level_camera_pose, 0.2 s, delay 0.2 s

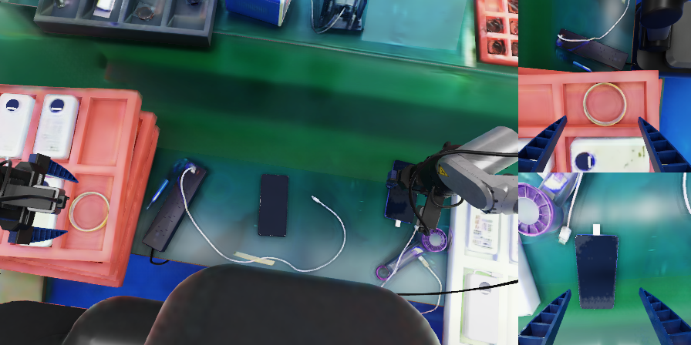R 364 861 173, 0 100 0, -98 0 22, 87. L -380 701 108, 34 94 -2, -10 2 -99, 95. Camera 948, 0 97 24, 100 0 0
R591715293500600500402500522087 L405675277534594498490502401095

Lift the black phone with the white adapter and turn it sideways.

R594715293501600500403501524088 L405675277534594498490502401096
